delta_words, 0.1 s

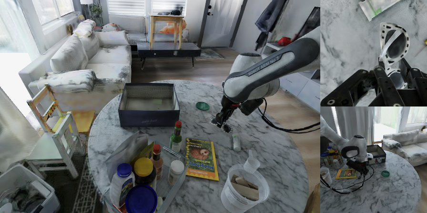R 328 517 554, -1 100 -1, -76 -1 -65, 29. Camera 586, 3 61 79, 100 -5 0

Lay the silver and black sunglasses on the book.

R left 22 up 9 near 44 cw 5 tipright 1 close 29
